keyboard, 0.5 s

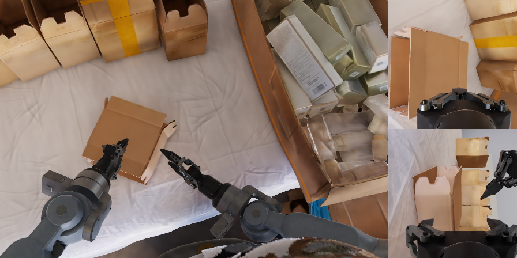R -75 967 268, -79 16 59, -14 -99 8, 97. L -170 919 295, 22 66 72, 20 -75 63, 0. Camera 1071, 0 94 33, 100 0 0

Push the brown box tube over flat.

R> d3 r4 s1 L> d4 f3 w1 k1
